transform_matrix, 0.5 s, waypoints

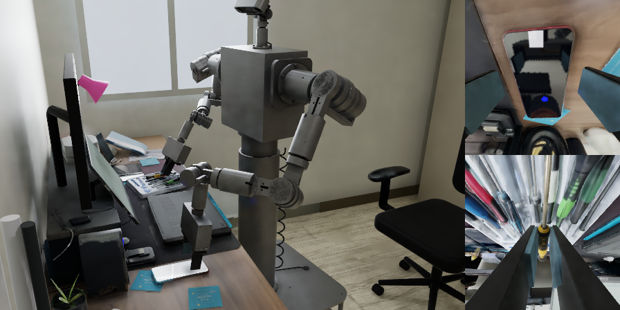R 234 -413 63, 53 3 -85, -5 100 1, 11. L 411 222 43, 16 -3 -99, 15 99 0, 81. Base. Camera 854 1207 766, -48 -81 -34, -86 51 0
right matrix: -0.845 -0.047 0.533 0.234 -0.034 0.999 0.034 -0.413 -0.534 0.011 -0.845 0.063; gripper: 0.011
left matrix: -0.976 0.152 0.158 0.411 0.149 0.988 -0.027 0.222 -0.161 -0.003 -0.987 0.043; gripper: 0.081
base: 0.000 0.000 0.000

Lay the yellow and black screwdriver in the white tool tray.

right matrix: -0.846 -0.049 0.532 0.227 -0.034 0.999 0.039 -0.418 -0.533 0.015 -0.846 0.042; gripper: 0.027
left gripper: 0.082
